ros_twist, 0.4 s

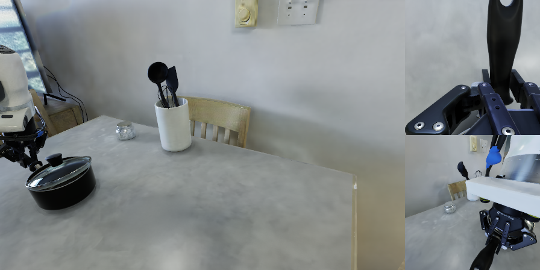R 488 303 91, -3 32 -95, 99 14 1, 29. Camera 287 -469 443, 75 48 -46, 51 -86 -6

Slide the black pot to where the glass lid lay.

twist: {linear: {x: 0.001, y: 0.000, z: 0.000}, angular: {x: 0.00, y: 0.00, z: 0.01}}
gripper: {position: 0.000}
